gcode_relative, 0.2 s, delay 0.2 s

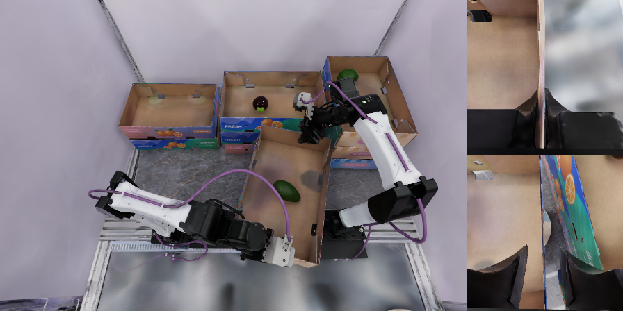R 281 -164 272, 24 67 -70, 94 -34 -1, 46. L -95 -18 243, -19 -71 -68, -95 29 -4, 4. Camera -180 47 955, 49 3 -87, -1 -100 -5

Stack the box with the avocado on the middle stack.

T1 G91 G1 X0.6 Y0.2 Z-6.0 A0.1 B-0.2 C0.1 S46.0
T2 G91 G1 X0.0 Y0.0 Z0.0 A0.0 B0.0 C0.0 S1.0
